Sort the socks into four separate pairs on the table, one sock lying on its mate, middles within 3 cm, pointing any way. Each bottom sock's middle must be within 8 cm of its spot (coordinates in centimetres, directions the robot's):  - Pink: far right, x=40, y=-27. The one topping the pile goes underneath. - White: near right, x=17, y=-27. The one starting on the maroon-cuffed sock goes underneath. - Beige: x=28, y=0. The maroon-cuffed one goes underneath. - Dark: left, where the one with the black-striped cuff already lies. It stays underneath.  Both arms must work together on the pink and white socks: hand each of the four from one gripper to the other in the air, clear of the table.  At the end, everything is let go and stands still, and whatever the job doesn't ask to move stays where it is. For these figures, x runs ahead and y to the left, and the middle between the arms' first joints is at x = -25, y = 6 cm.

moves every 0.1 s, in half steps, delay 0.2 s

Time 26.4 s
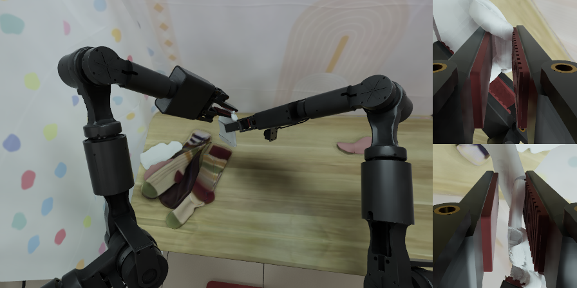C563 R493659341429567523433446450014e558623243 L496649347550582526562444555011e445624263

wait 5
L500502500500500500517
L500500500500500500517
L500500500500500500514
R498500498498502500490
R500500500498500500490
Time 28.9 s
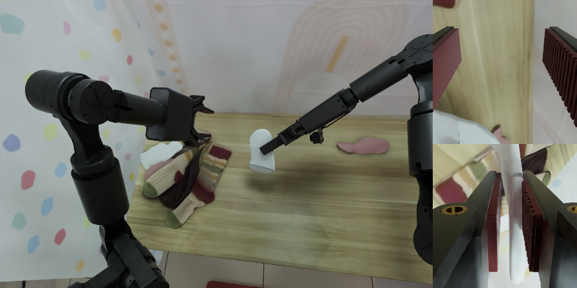C563 R521656317430567476456433440011e580613260 L477648335521589541503458591056e442631258

R606518415494464497490 L443518463485424508514
R606526413495464495490 L443520461485422506517
R606532409493464491490 L441520461486424504512
R604532411489468491490e527530489 L441526459487422495508
R604532411487470492490 L443532459489420491500
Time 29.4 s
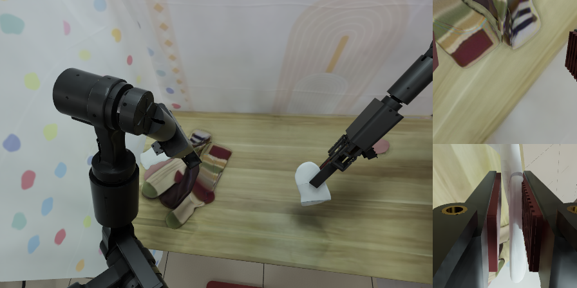C563 R549660294447566448478429433011e594612263 L461654324489595530439470573081e441630259

R598528414481478492490 L441536459492418487500
R595526416479484492490 L441538459494418485500e477526491
R586526431481492494490 L440540457494418483500e474530489
R578526446483498496490 L438540457496418482500
R561532485500500496490 L440540457496418482500
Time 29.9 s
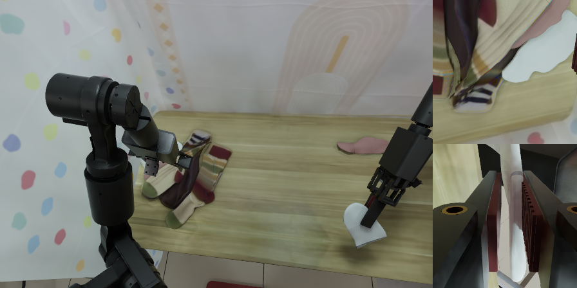C563 R574667272462559429486420441011e603620259 L446663313487598512401486508083e439634257

R544538517513500492490 L442542457494418483500
R528542551527500491490 L447538460494426485500
R519546574537500489490 L451532464496432486500
R514546579539500489490 L465524476499452490500
R513542575539500489490 L478516485499472494500
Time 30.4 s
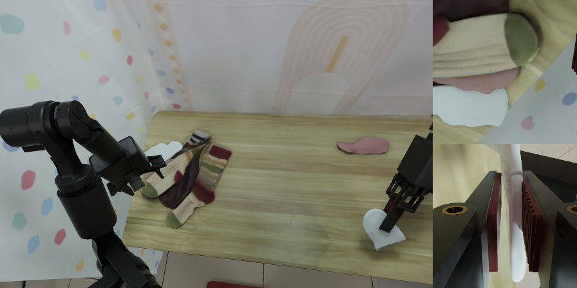C563 R585678278466571439481431430011e610624256 L431672303497600502421499438083e435641252

R509536561527500493490 L489508491498486496500e476512503
R508532551518500496490 L498502498e473508509
R500500500500500500490 L500500500
R500500500500500500490
R499502510
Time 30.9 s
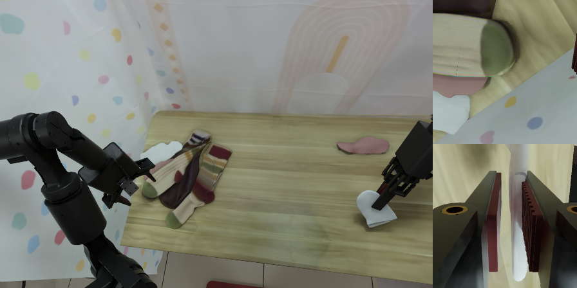C563 R586679287469581451478443421011e610625256 L429674301501600501430501428083e431644251

hold
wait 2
R499496494498500500490
R499490488494498501490
R498488468488498503490
R498488450484498504490
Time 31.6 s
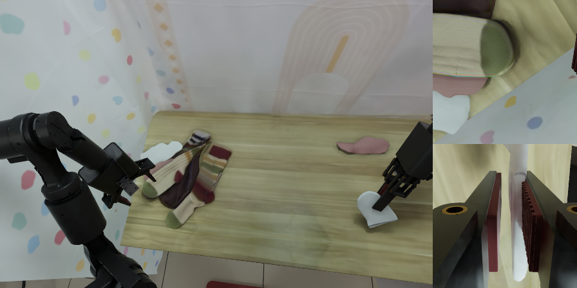C563 R586680287468580450477442422011e610626255 L429674301501600501430501428083e431644251

R497496438483498506490
R499506428481498506490
R498512450484500504490
R495516478490500501490
R494514513498500500490
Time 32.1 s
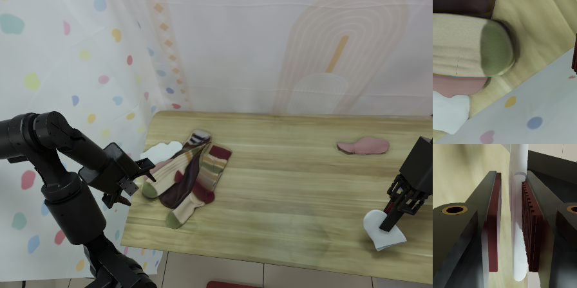C563 R586679272466570438481430431011e610629253 L429674301501600501430501428083e431644251

R492512537506500499490
R492510549510500499490
R490510554514500496490
R492512553516500496490
R492512551516500496490
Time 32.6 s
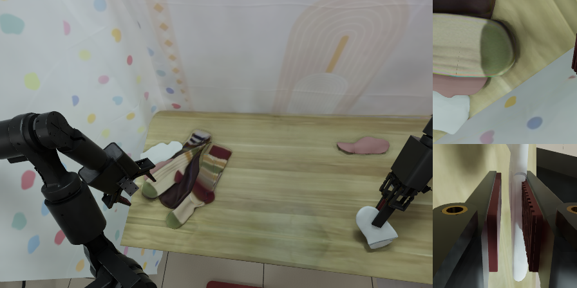C563 R583683281466574441480434428011e609626255 L429674301501600501430501428083e431644251

R493512543516500496490
R494514537514500496490
R495512525510500497490
R498506516506500497490
R499502508
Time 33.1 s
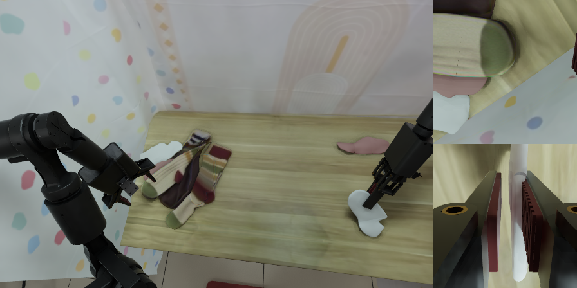C563 R582686291469582451478444420011e607623257 L429674301501600501430501428083e431644251

hold
hold
hold
R500500500500500500526
R500500500500500500526
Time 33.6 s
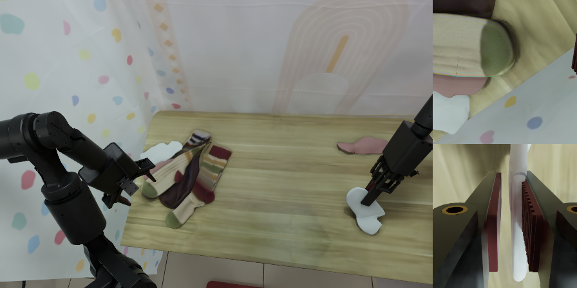C563 R582686292470582452478445420011e607623257 L429674301501600501430501428083e431644251

R500500500500500500523
R500500500500500500507
hold
hold
hold
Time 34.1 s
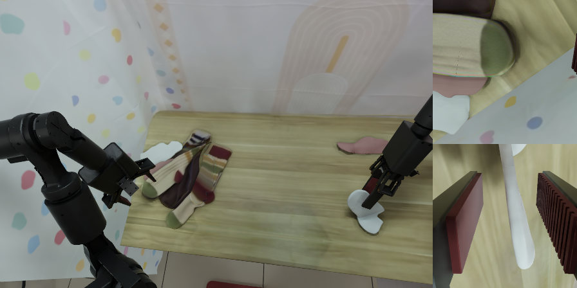C563 R582686292470582452478445420035e607622258 L429674301501600501430501428083e431644251

R500504504
R501508510502498500500
R504516518505498495500
R507522525509498493500
R514524531509496493500
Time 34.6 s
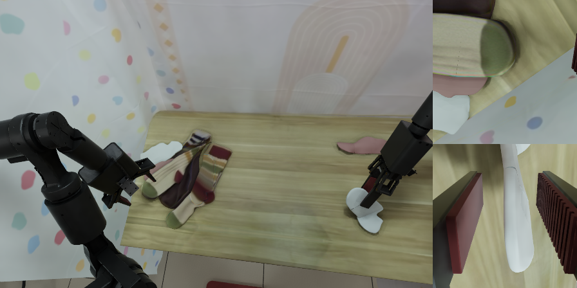C563 R582689294471584453477447418035e606621258 L429674301501600501430501428083e431644251

R520524532509494491500
R529512525506494487510
R537500520504494485510
R534468514503494488531
R529440509501494488526
